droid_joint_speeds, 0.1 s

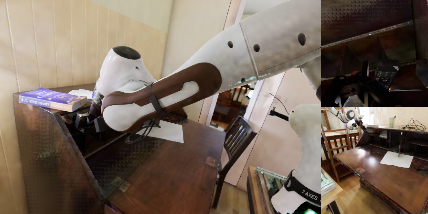R joints 64 48 -54 -98 29 152 29, 746 187 194, 46 -19 -86, 39 92 0, 74. Camera 353 589 505, 32 -89 -33, -90 -39 17

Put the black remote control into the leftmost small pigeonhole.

[0.01, 0.02, -0.01, 0.00, 0.03, 0.00, -0.01, 0.14]
